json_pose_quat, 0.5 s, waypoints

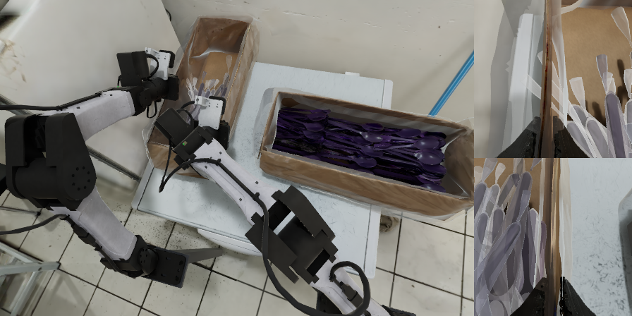R 400 157 135, 74 -5 -67, -4 -100 3, 11. L 524 339 130, 73 -4 -69, -5 -100 1, 11. Camera 112 -32 745, 30 19 -94, 22 -97 -12
{"right": {"position": [0.400, 0.157, 0.135], "rotation": [0.023, 0.914, -0.013, 0.405], "gripper": 0.011}, "left": {"position": [0.524, 0.339, 0.130], "rotation": [0.016, 0.918, -0.019, 0.396], "gripper": 0.011}}

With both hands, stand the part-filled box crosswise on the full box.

{"right": {"position": [0.393, 0.155, 0.153], "rotation": [0.017, 0.915, -0.009, 0.402], "gripper": 0.000}, "left": {"position": [0.515, 0.339, 0.151], "rotation": [0.020, 0.918, -0.014, 0.396], "gripper": 0.000}}
